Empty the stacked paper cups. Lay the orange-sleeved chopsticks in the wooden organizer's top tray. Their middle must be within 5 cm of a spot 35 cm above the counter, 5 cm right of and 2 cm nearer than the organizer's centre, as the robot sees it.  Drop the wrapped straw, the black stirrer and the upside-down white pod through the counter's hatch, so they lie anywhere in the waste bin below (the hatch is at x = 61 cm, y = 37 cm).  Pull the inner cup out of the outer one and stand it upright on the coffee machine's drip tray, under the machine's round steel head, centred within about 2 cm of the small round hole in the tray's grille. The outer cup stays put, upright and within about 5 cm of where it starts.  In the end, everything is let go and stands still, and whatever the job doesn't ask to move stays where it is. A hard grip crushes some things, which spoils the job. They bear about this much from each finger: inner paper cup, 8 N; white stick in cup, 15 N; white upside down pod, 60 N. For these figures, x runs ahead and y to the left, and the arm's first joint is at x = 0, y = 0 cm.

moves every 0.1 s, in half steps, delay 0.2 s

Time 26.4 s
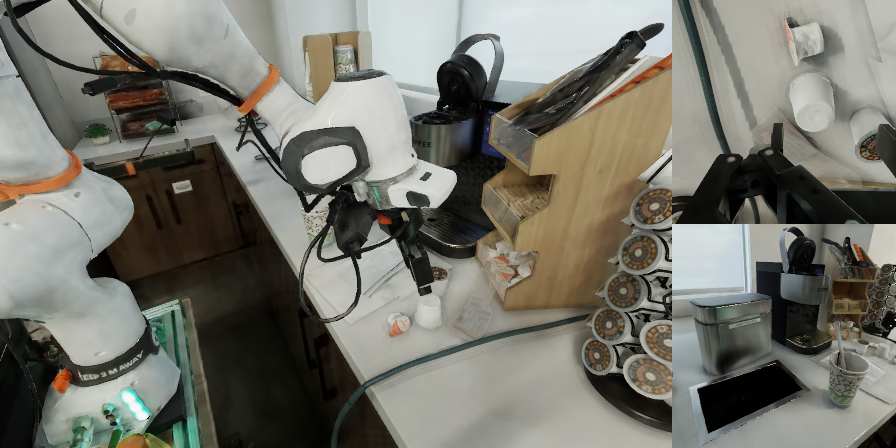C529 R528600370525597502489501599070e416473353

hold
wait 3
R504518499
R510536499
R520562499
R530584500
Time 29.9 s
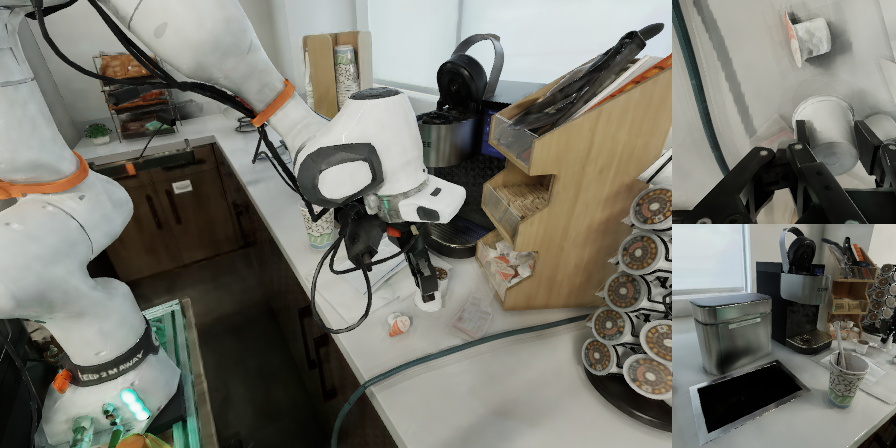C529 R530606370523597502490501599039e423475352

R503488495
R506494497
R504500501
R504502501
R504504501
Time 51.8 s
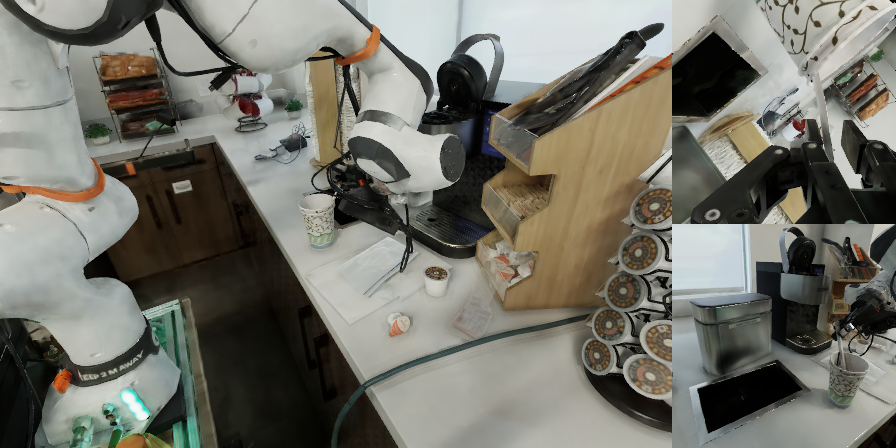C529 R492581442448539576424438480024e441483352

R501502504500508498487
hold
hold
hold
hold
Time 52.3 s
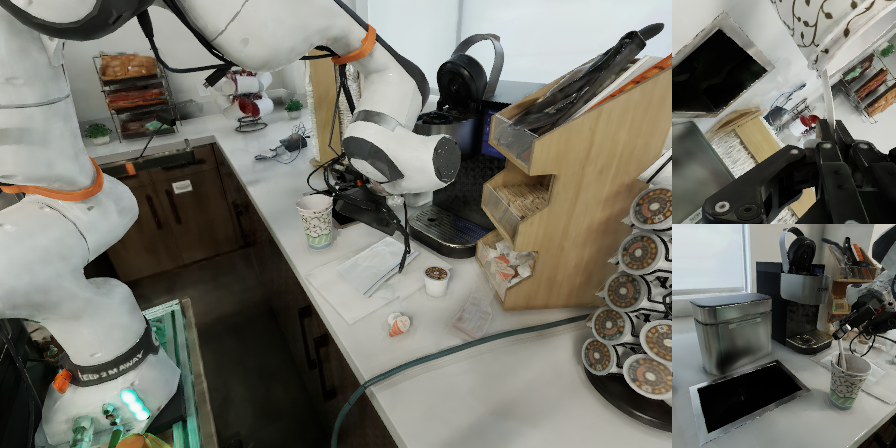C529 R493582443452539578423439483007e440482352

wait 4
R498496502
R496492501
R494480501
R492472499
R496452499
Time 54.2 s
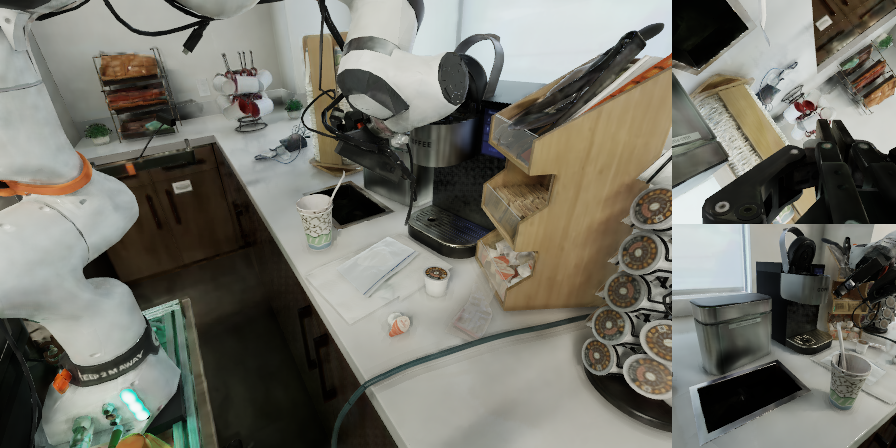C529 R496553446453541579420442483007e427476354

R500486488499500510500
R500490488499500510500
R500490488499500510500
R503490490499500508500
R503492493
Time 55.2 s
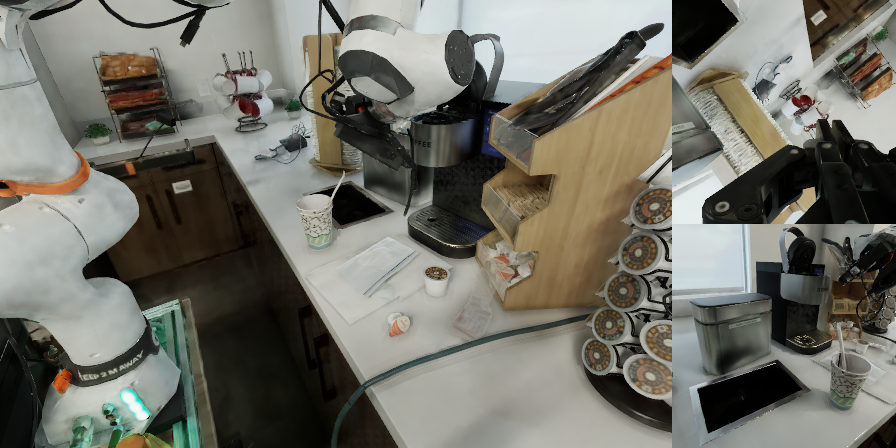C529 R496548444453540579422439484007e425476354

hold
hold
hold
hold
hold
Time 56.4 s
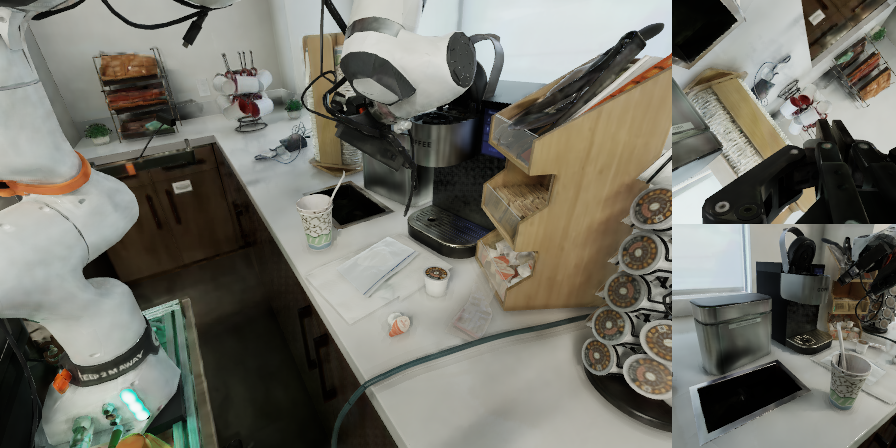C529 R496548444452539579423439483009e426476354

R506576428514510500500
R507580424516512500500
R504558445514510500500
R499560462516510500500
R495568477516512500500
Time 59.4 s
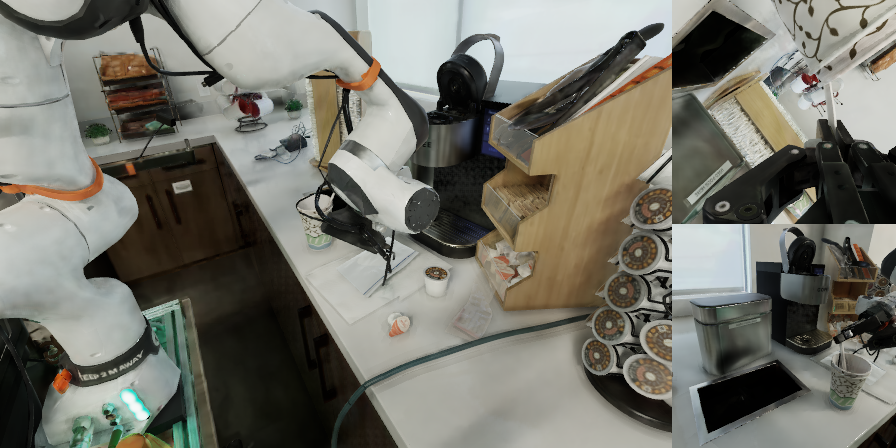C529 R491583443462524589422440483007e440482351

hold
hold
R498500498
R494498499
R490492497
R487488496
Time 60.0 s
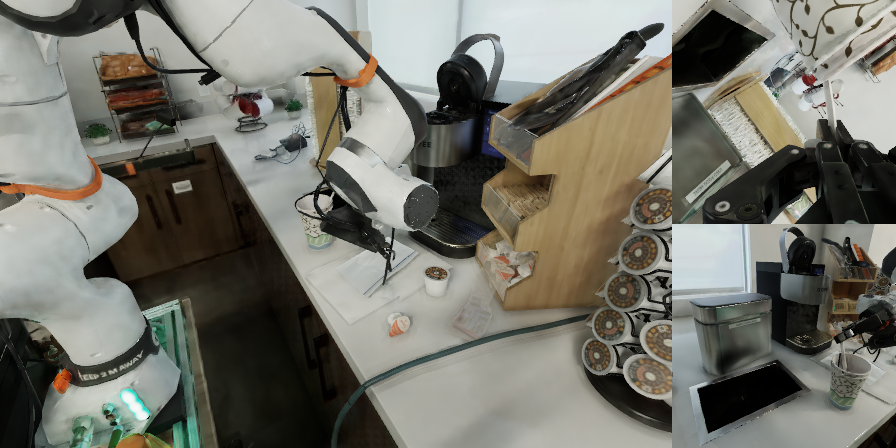C529 R491583443462525589422440483007e439482351

R490488497
R492490497
R494492499
R496494499
R496494501
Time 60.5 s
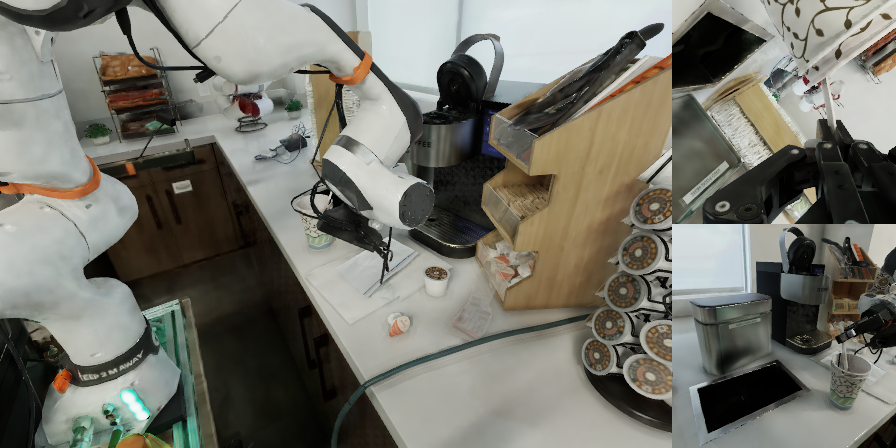C529 R490582442462526589421440484007e437481352

R498494500
R498494500
R498494500
R500496500
hold
hold
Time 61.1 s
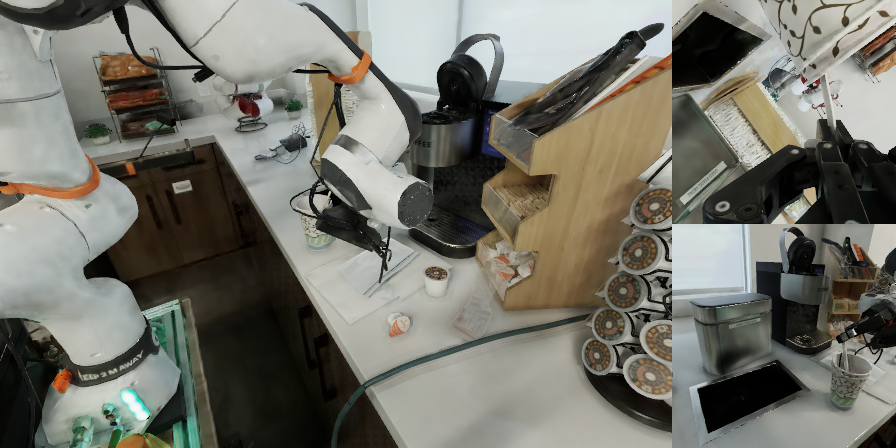C529 R489581443462525589422440484007e436480352

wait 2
R504498497499500506500
R504496499499500508500
R508492499498500514500
R514488500496500517500
R520488501497500521500
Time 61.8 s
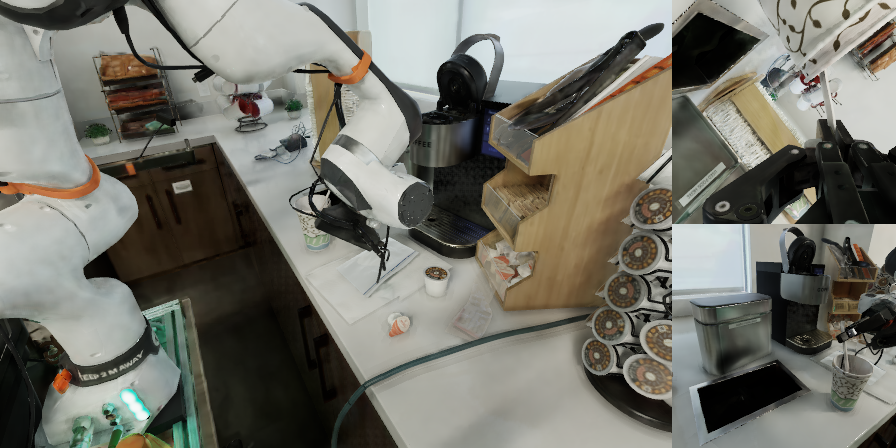C529 R489581443461524589423438484007e436480352

R524490501495498521500
R526492500495498523500
R526496500496496525500
R528498500496496525500
R530500500494494525500
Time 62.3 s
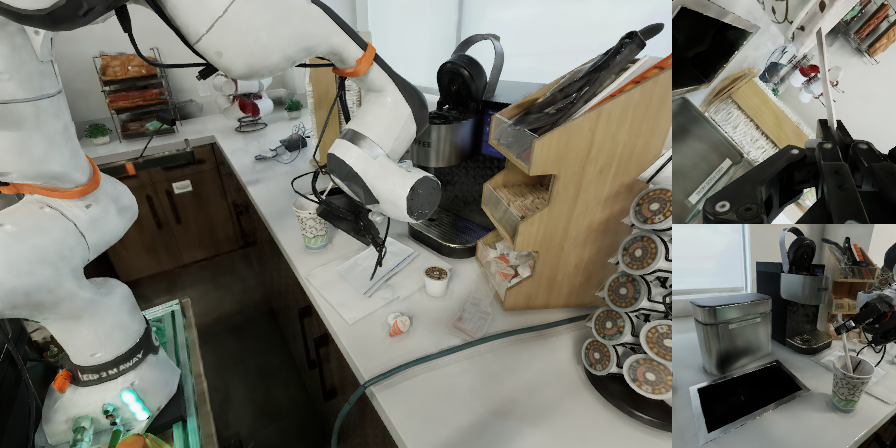C529 R491576444461522589431429487007e437481351

R533494501494494525500
R535488503494494525500
R535464503495494521500
R537446503495492519500
R537430503494492515500
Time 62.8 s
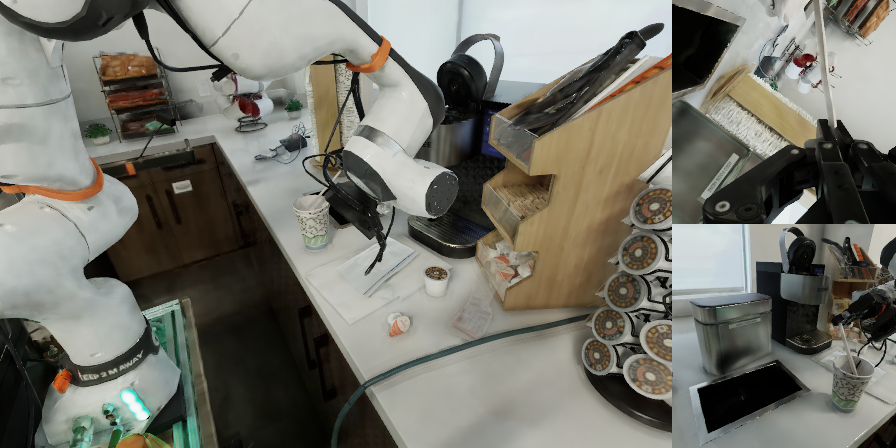C529 R496571445458518589443419489007e440483351

R536422501494494513500
R524450497493494509500
R513476494493496505500
R505500491494496503500
R501512492496496501500
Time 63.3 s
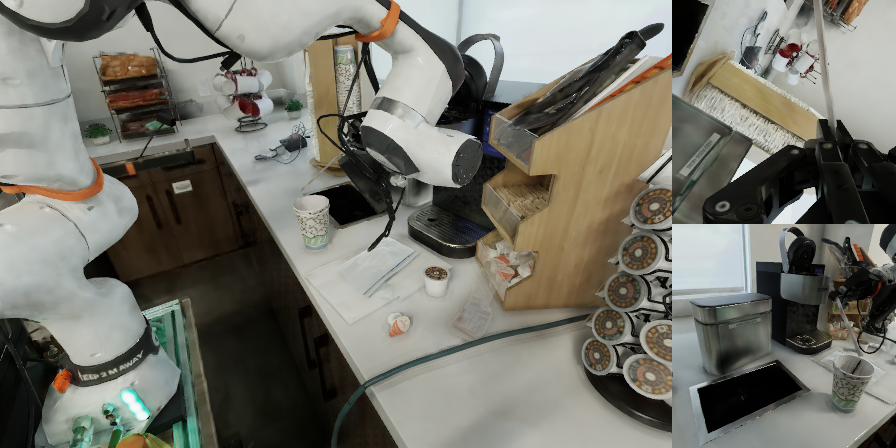C529 R502557446455514588451414489007e440483351

R501514490
R501516492
R501514492
R501510496
R502506500
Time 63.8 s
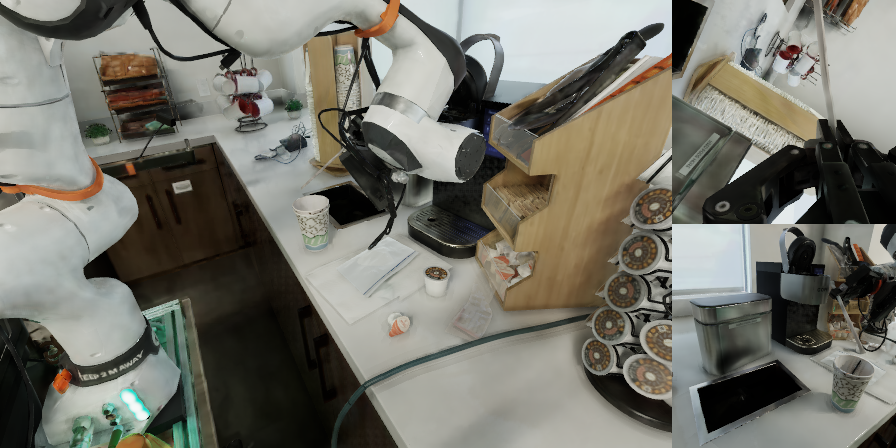C529 R502557446455515588451413490007e440482351

R503504504
R503502506
R503502504
hold
hold
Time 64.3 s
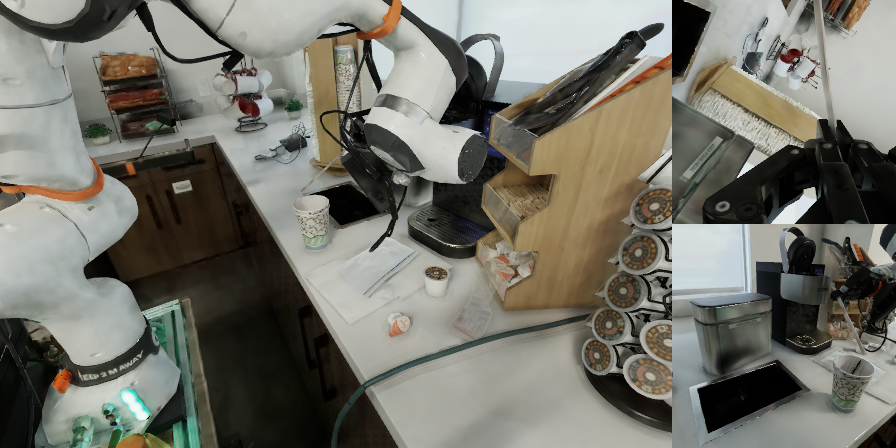C529 R502558445454516587451413490007e441483351

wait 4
R499500522500508498500
R498500545499514496500
R500500573499524494500
R500500595499534492500
R494500586497532490500
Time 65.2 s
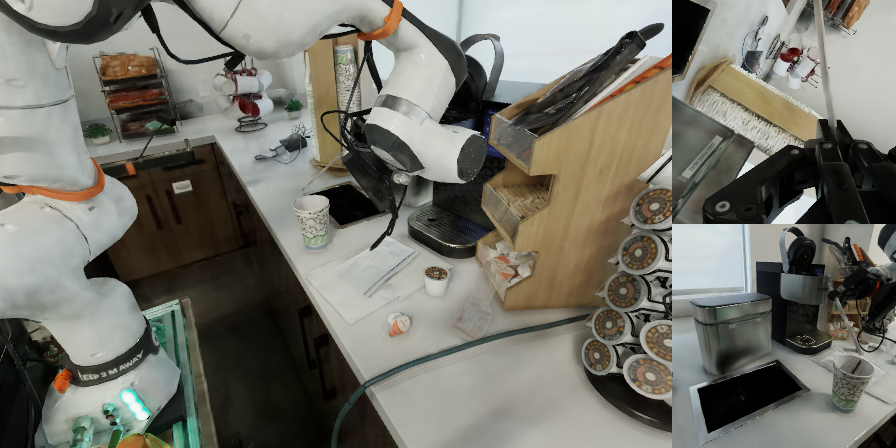C529 R503558448455515588451413490007e441483351

R490502584496534488500
R492504582496538486500
R496506567496536486500
R492510570496536486500
R494510572496538486500
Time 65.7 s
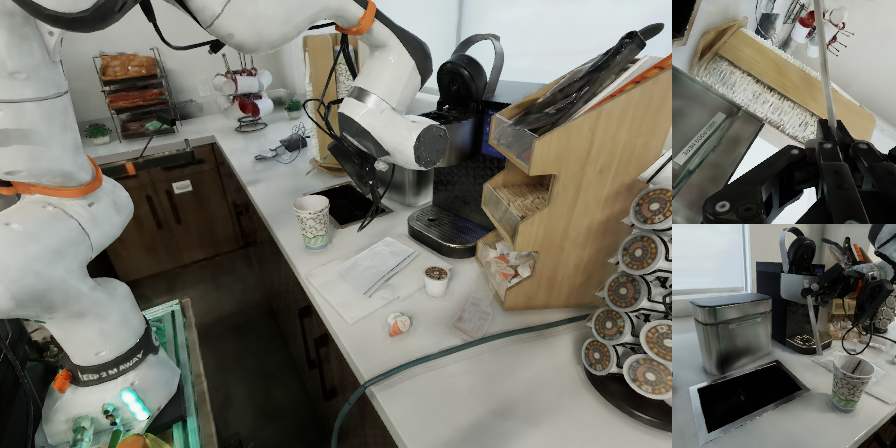C529 R504557466470516594448415498007e436481356

R495510561496534486500
R493518566494534489500
R496526567494534489500
R498528557494530489500
R496542557494528489500
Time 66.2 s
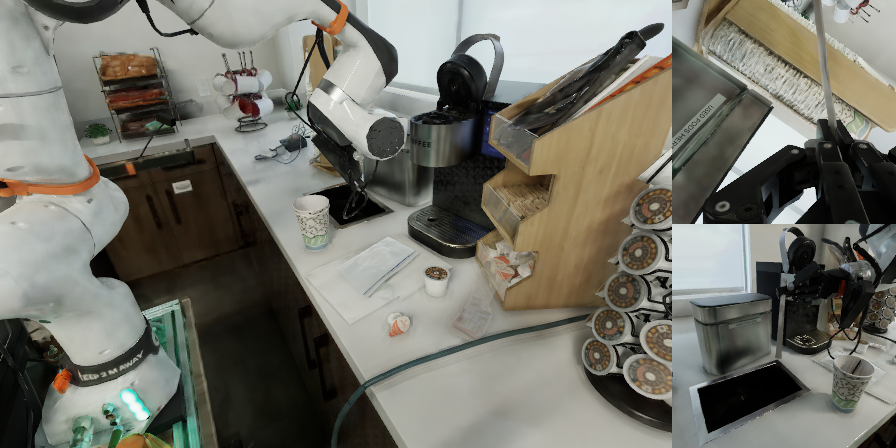C529 R503556482488517598445417507007e432479361

R501556561495526491500
R505556548495522493500
R507572548497518494500
R511582547497516494500
R513574536497514496500
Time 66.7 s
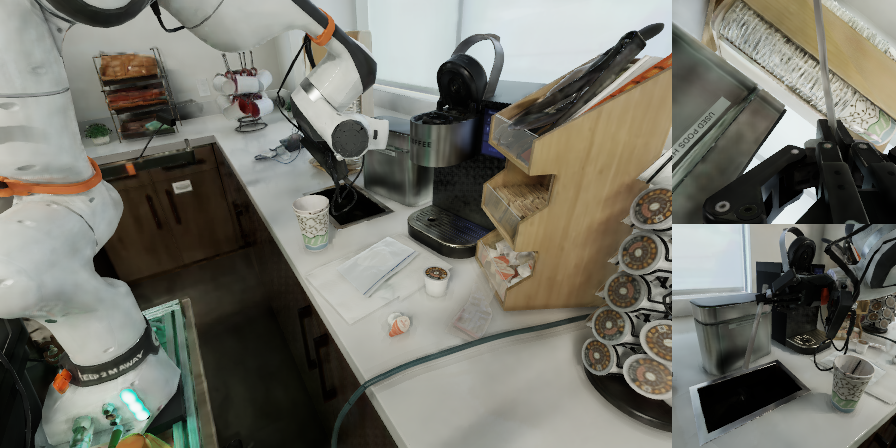C529 R501561494501518598443420516007e432480365

R513580534495510497500
R512578531495508497500
R512576527495508497500
R513560518496508499500
R512556514496508499500
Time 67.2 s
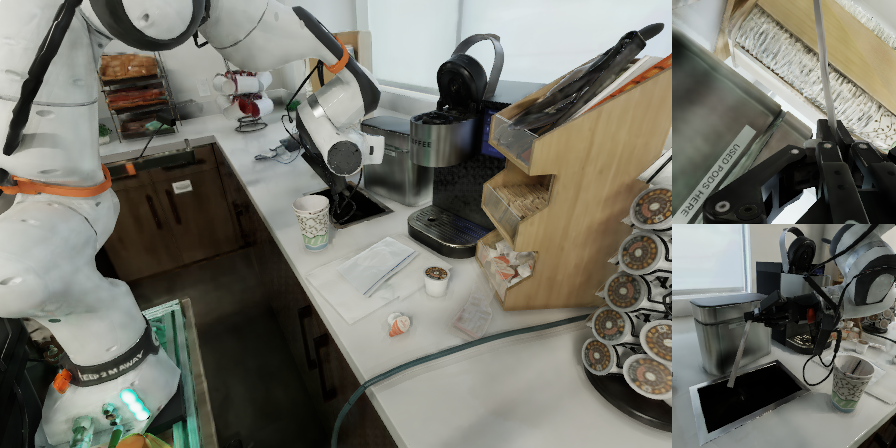C529 R501572501505518598442420517007e441486369

R512548510495508497500
R510546511495508497500
R507544509493508497500
R505540507493506497500
R505538507493506497500
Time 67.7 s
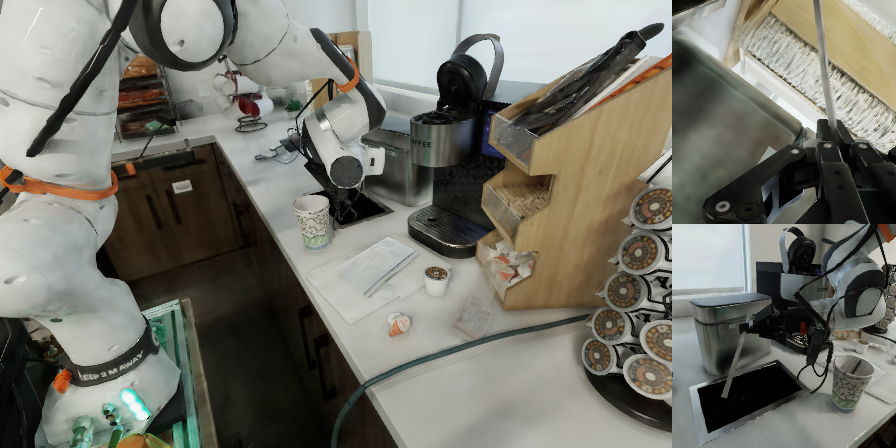C529 R502580504505517598443420517007e447491371

R507536505493506497500
R507536505493508497500
R507532503493508497500
R506528501493508497500
R506522499493506497500
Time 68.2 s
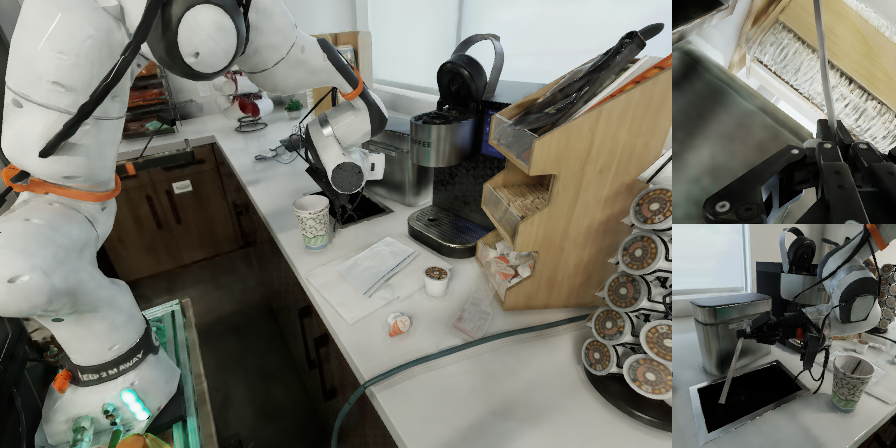C529 R502583505505517598443420517007e449493373

R506518497493506497500
R503518495493506497500
R503518495493506497500
R501514496496506499500
R499510496
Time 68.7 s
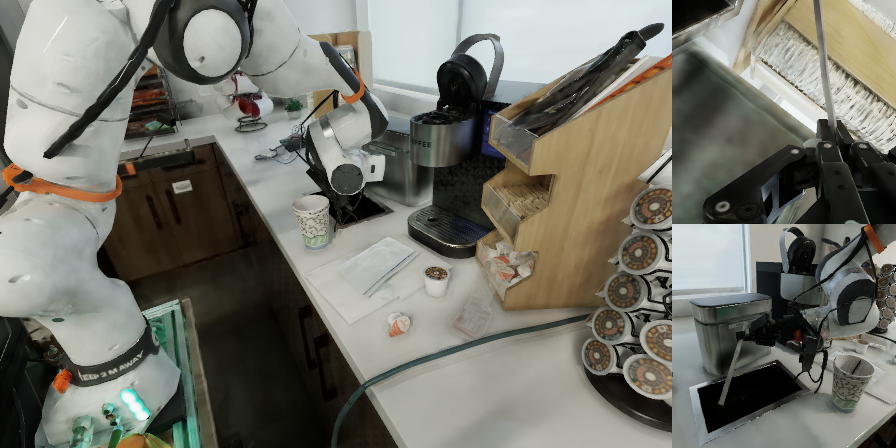C529 R503585506506518598442420518007e450494373

R499504496
R497502496
hold
hold
R496500499
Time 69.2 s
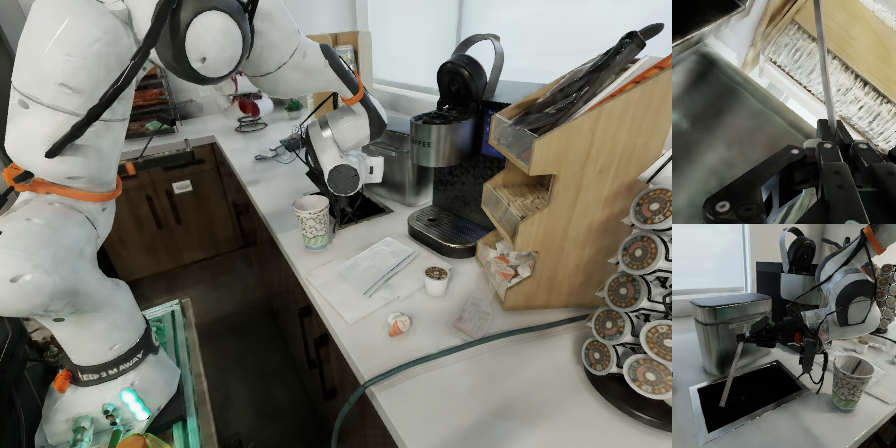C529 R503587506509519598442421521007e450494374

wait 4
R500496498
R500496498500498500525
R500496498500498500525
R500496498500498500522
R500496498500498500512
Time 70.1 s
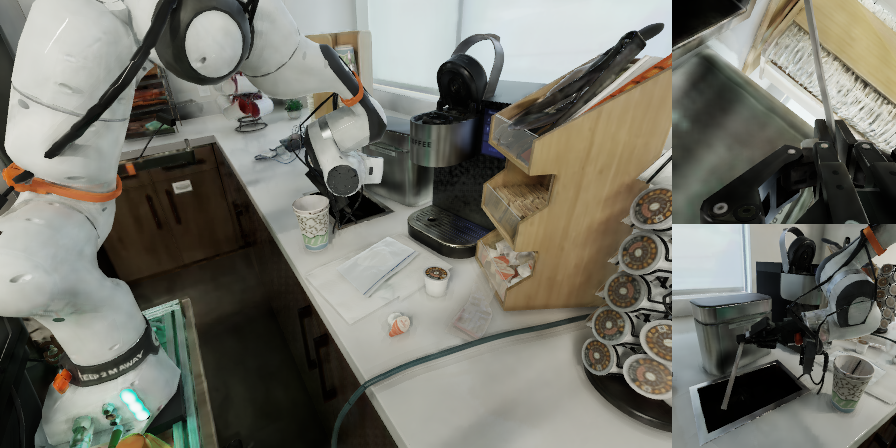C529 R503587506509520598443421521015e450494374

R500496498
R500496498
R500496498
R500496500
hold
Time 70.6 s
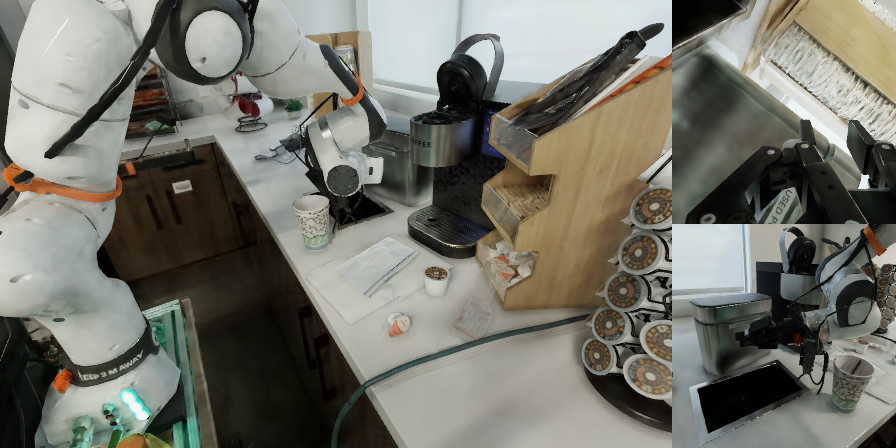C529 R503587506508520598442421521032e450494374

hold
hold
hold
hold
hold
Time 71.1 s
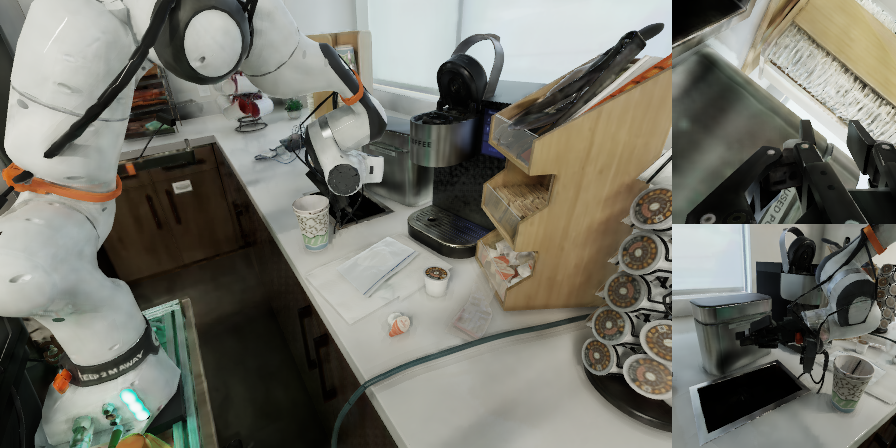C529 R503587505508520598442421521032e450494374

hold
hold
R495484495497508505500
R490468487492514511500
R482448476484524518500
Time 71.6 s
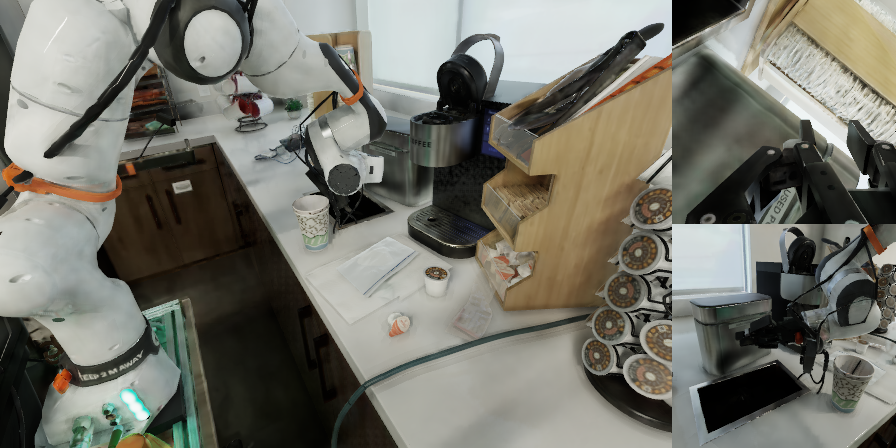C529 R503586505508520598443421520032e449493373

R474434463477534525500
R468436448472538528500
R464442434470540531500
R465460424470540531500
R466474420470540533500
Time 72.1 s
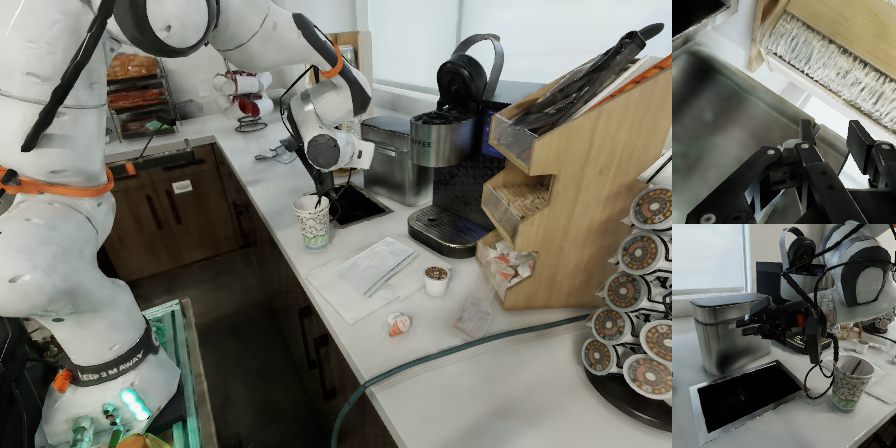C529 R501577503518530594457417535032e440486372

R466486418472540532500
R468494418472542532500
R468498418472542532500
R466498420475540534500
R470500432478532527500
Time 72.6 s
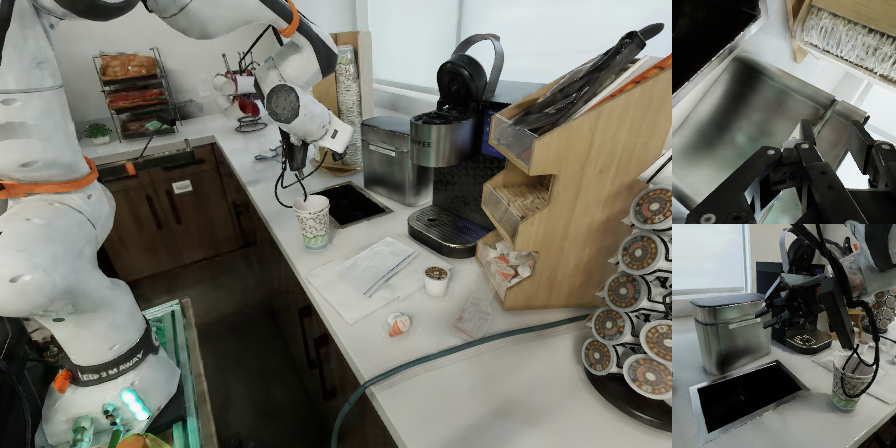C529 R498572490531551580485419557032e423478369

R475500439481528523500
R480502442484526518500
R478504447484524518500
R482504448486522516500
R478506445484524518500
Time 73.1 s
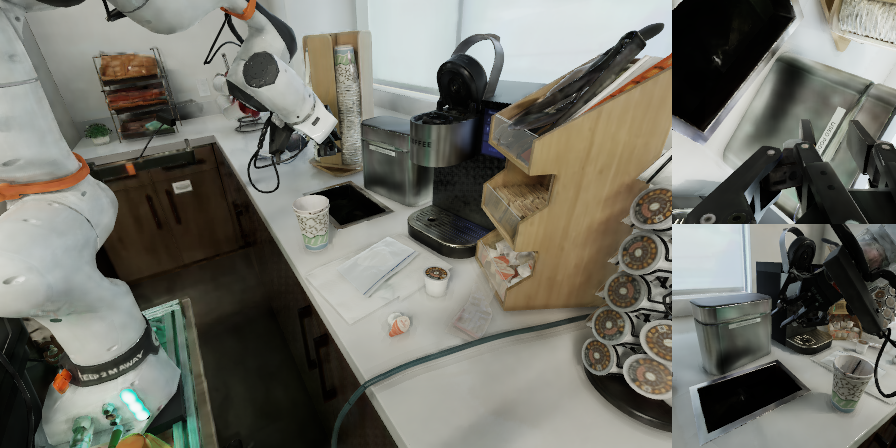C529 R495571480535566567509427568032e413475368

R475506439483526521500
R473508441485524520500
R470512430479528525500
R470512417476532528500
R471512409472536530488
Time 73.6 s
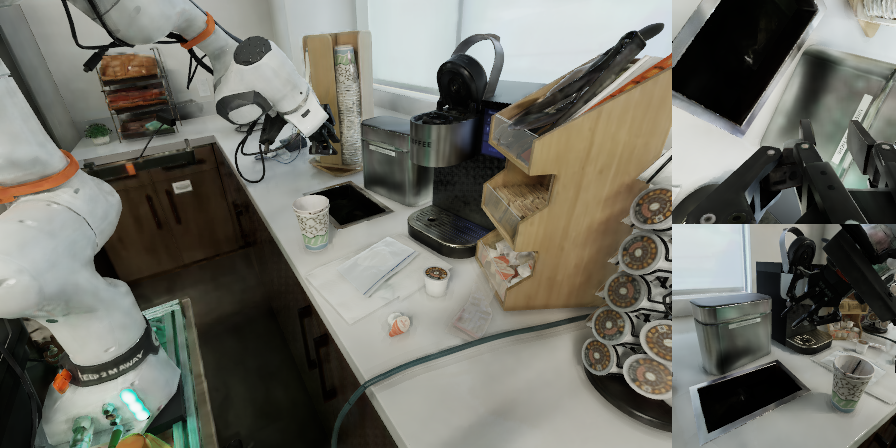C529 R493571474536574557525434571032e402473366

R470510405472540530488
R470512405470540529491
R468514408470540529500
R469522412472540528500
R470526415472540528500
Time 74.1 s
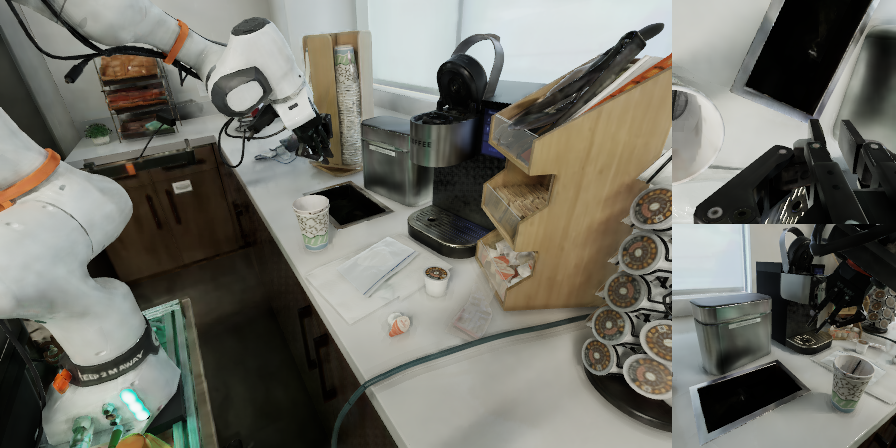C529 R488574459528589537552454572020e384475368

R471530423473536526500
R472528435477530524500
R474522449483526521500
R482512470490516514500
R485508480492512511500
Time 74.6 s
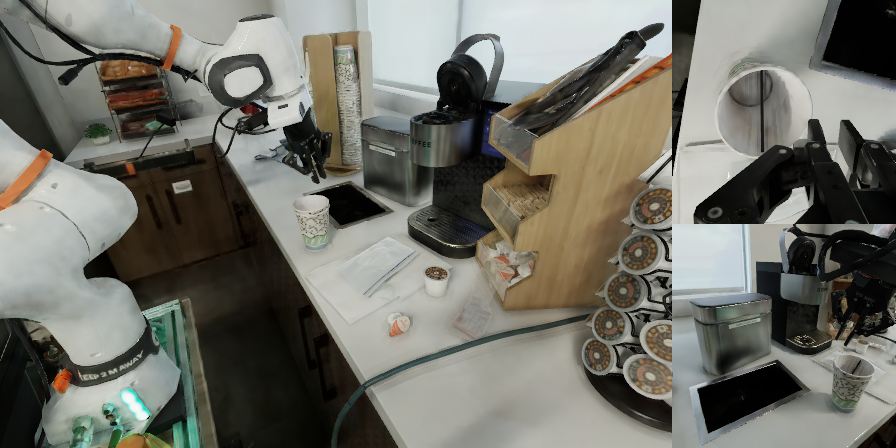C529 R483581443518597515575477562020e375479373

R486508486494510511500
R486508488494508511500
R486506490494506511500
R487504494495506509500
R487502496495506509500
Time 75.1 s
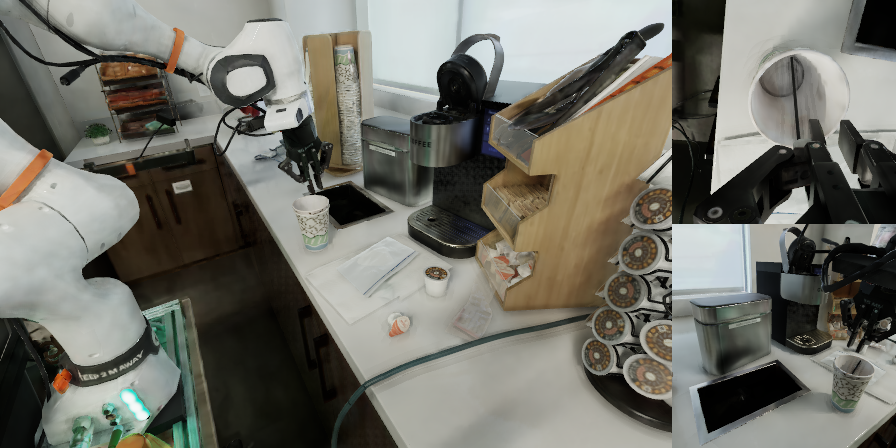C529 R481584436512599507582486555020e374479374

R488500498495504509500
R490500499495504509500
R493496505499502506500
R494494511
R494490517
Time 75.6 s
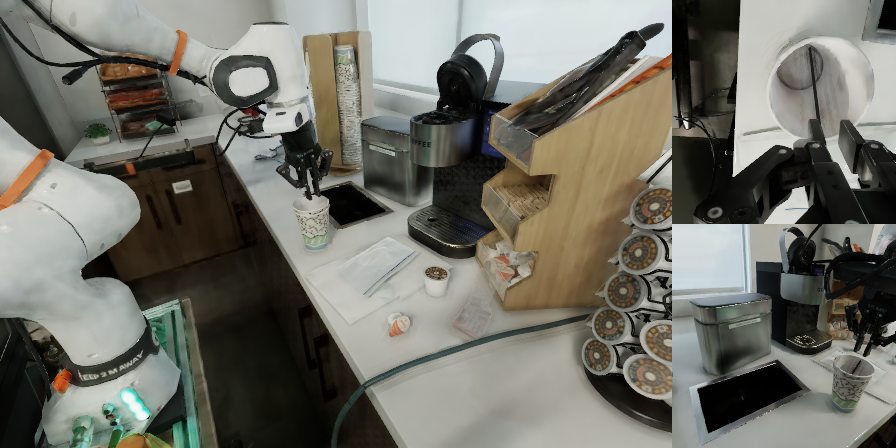C529 R480586433508600503586492551020e375480375

R494490517
R494490517
R494490517
R494492517
R496494515
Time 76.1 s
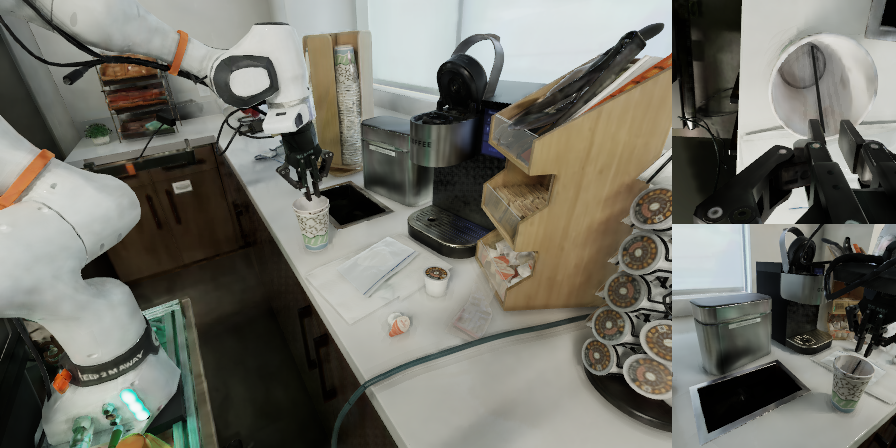C529 R479586432507600502586493550020e375480376

R499496508
R501498504
hold
hold
hold
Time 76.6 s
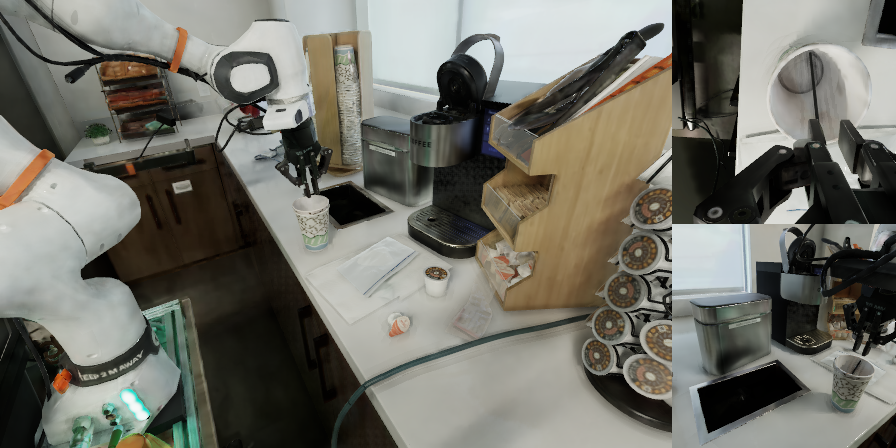C529 R479585434507600502586493551020e375480376

hold
hold
hold
hold
hold
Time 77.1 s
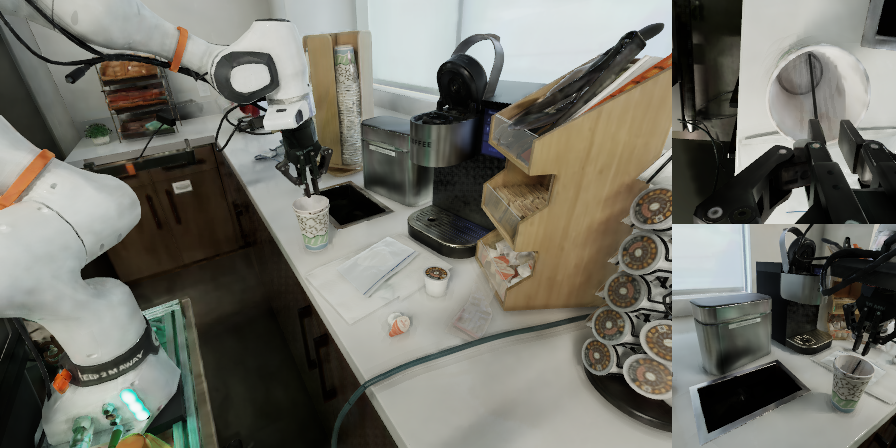C529 R479585434506600503586493551020e375480376

hold
R500510500
R498520500500498500500
R500532502
R500542502
R505548503
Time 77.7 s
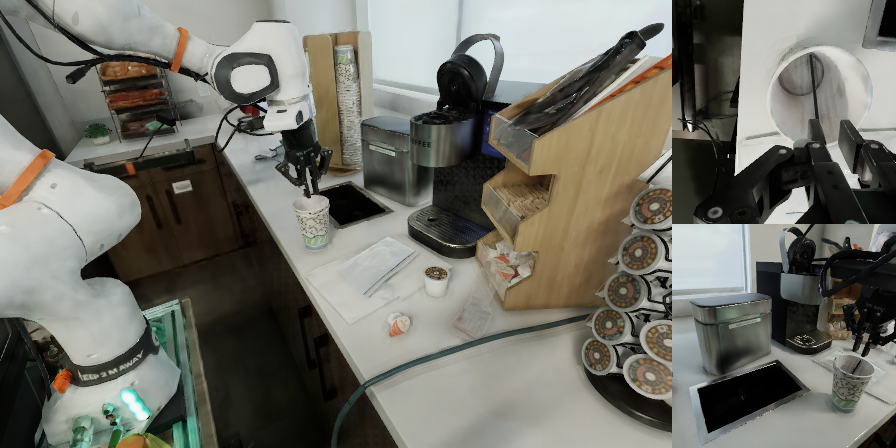C529 R479586434506600503585494552020e375480376

R509550505
R509548507
R509544509
R507536509
R507530509
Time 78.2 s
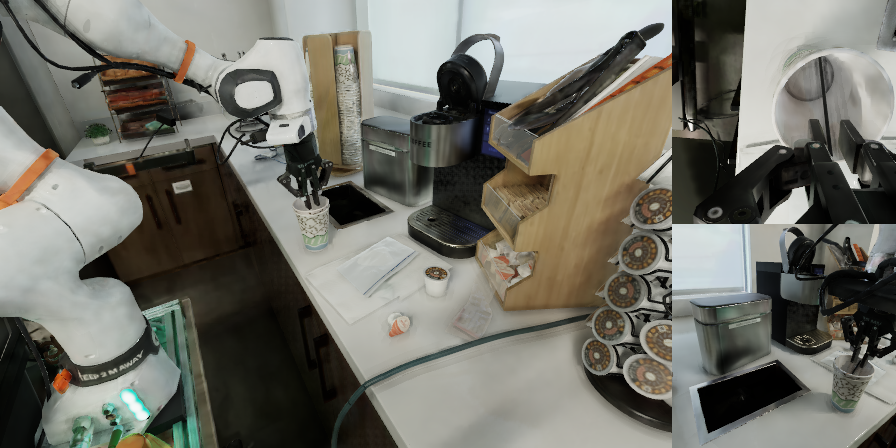C529 R478593434505600502585495553020e379479378

R507528507
R507526507
R507526507
R507520505
R507514505
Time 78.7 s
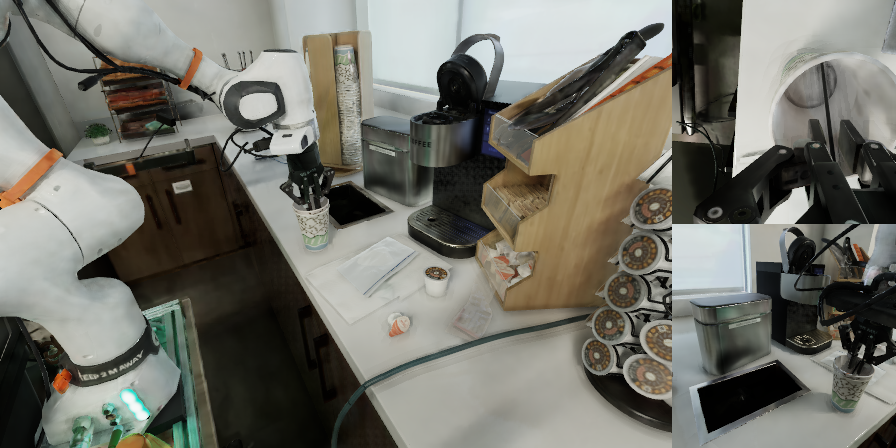C529 R479598434505600503585495553020e382478378

R505510505
R505508505
R505506505499500496488
R507506505499500496488
R505506503499500496492
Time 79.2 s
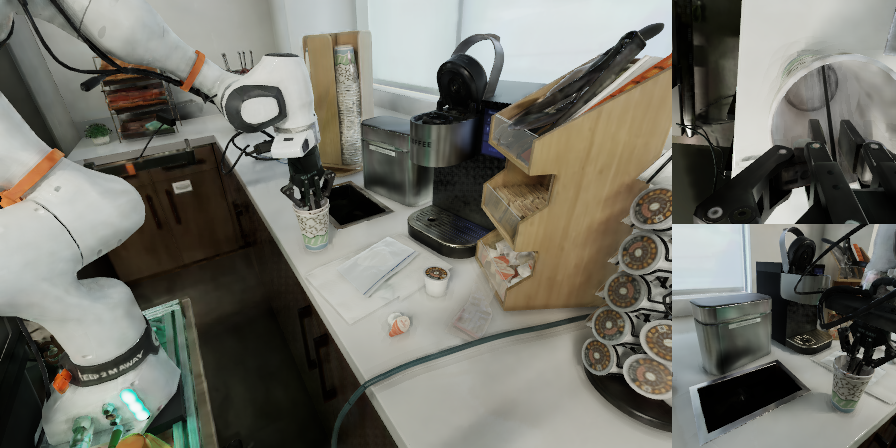C529 R479599435505600503585495553018e384478378

R504504501
R502504500
hold
hold
hold
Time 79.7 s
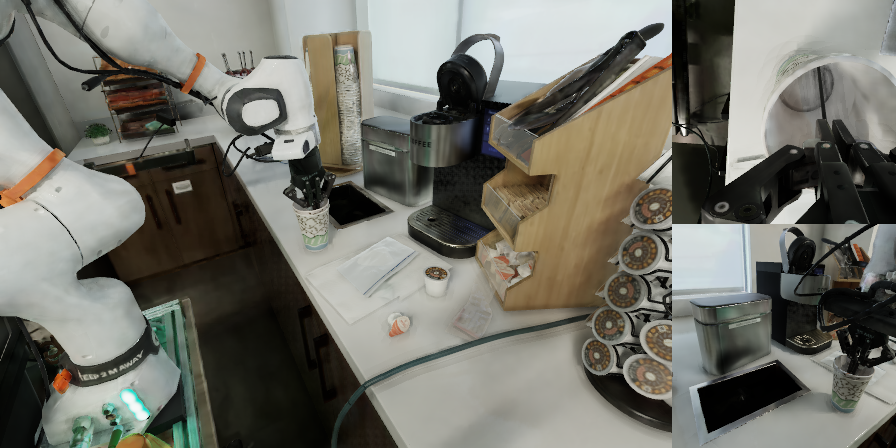C529 R480600435506600503585493553008e386478377

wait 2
R500498498
hold
R501498494
R503498492
R503498492
R503498493
R503496493500500500492
R503496493500500500492
R503496493500500500494
R501498496
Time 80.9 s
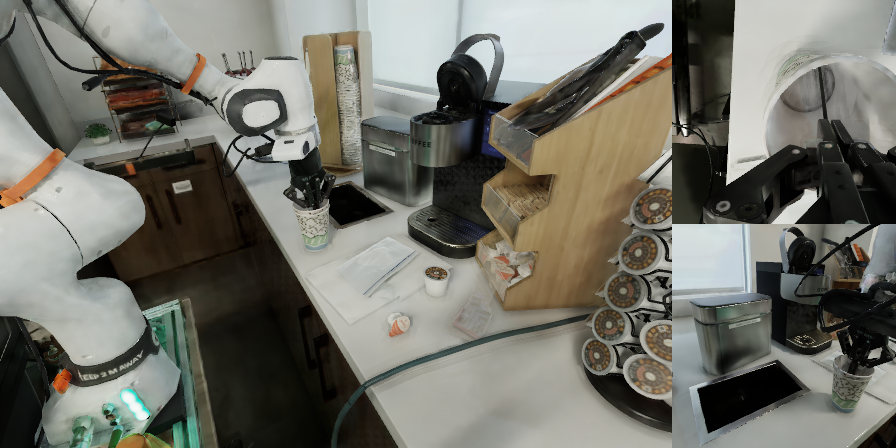C529 R480600435506600503585493552004e386477377

hold
hold
hold
hold
hold
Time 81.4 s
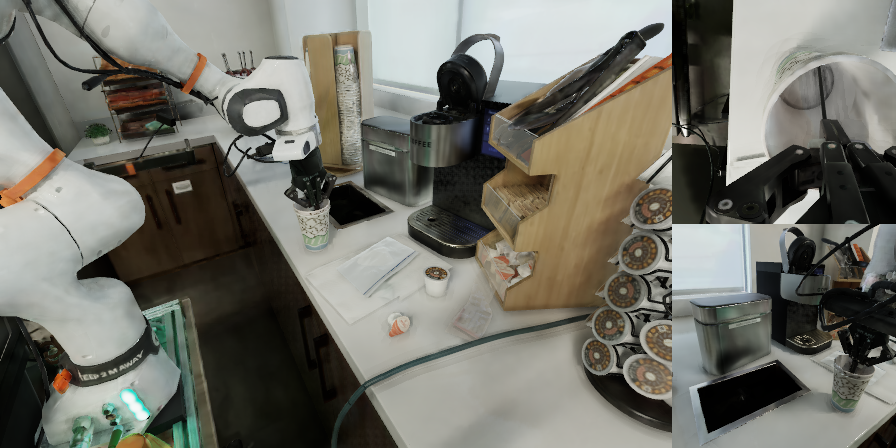C529 R480600434506600503585493552002e386477377

hold
hold
hold
hold
hold
R498484500
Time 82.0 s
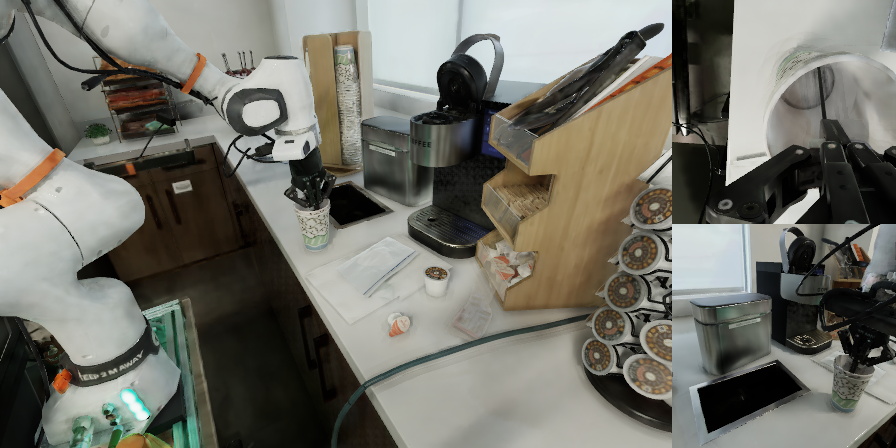C529 R480600434506600503585493553002e386477377

R498468500
R496442501
R497422505
R499392504
R500372502
R502358498
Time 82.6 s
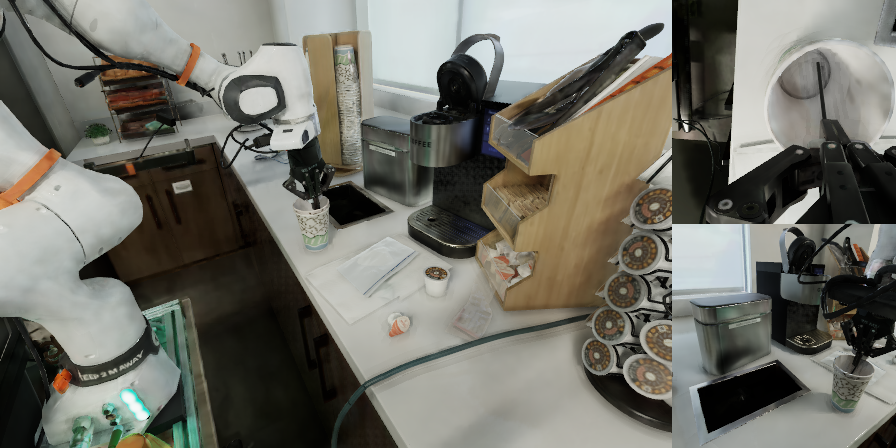C529 R480593433506600503585493553002e381478376

R501354494
R499398494
R499442496
R497482496
hold
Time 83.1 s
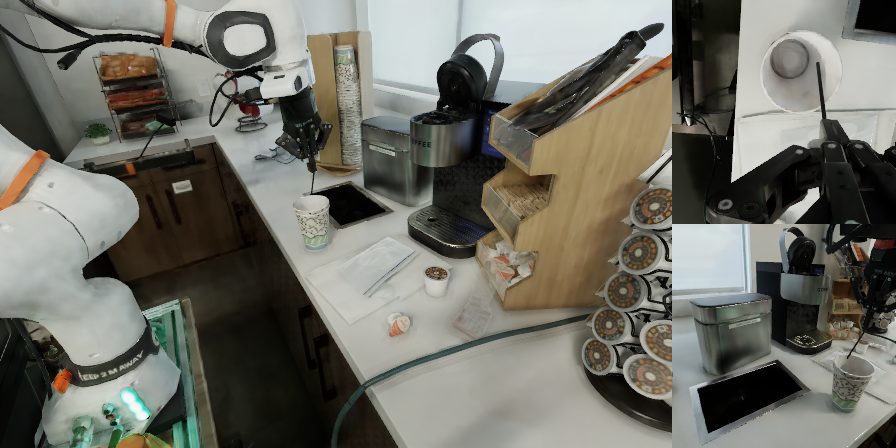C529 R481569433507600504585492552002e371480374

R500504498
R500504498
hold
R502502502
R504502501
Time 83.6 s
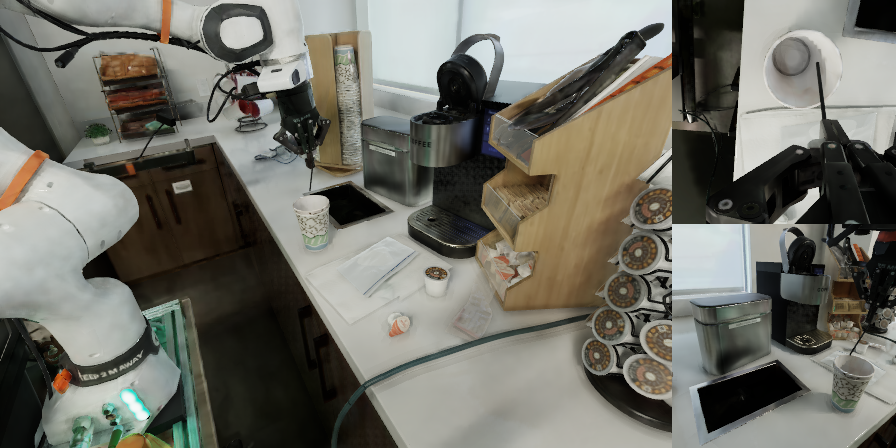C529 R480568432507600503585492553002e370481374

R505500503
R505500503
R505500503
hold
hold
